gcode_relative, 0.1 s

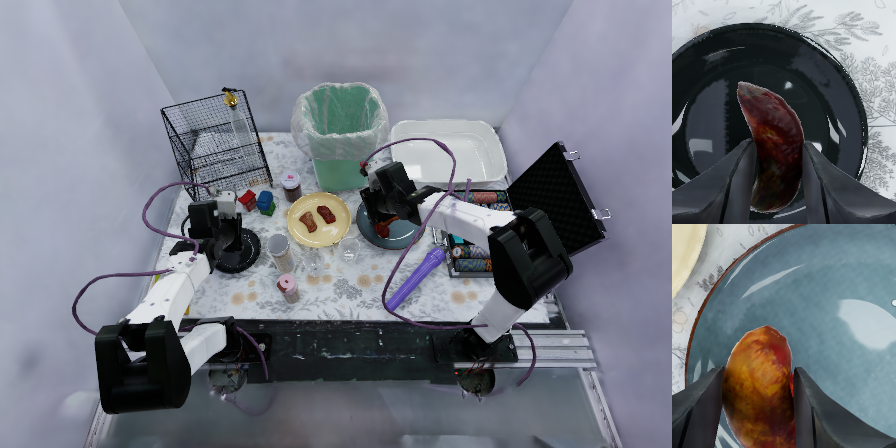R 359 -75 88, 55 34 -76, 51 -86 -1, 34. L 282 321 83, 68 1 -73, -2 -100 -2, 22. Camera -119 25 848, 50 1 -87, 0 -100 -2

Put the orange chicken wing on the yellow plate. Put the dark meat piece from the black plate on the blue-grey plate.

T1 G91 G1 X-3.1 Y10.8 Z0.1 A-0.6 B0.2 C3.9 S29.2
T2 G91 G1 X0.1 Y0.0 Z0.4 A0.0 B0.0 C0.0 S17.8
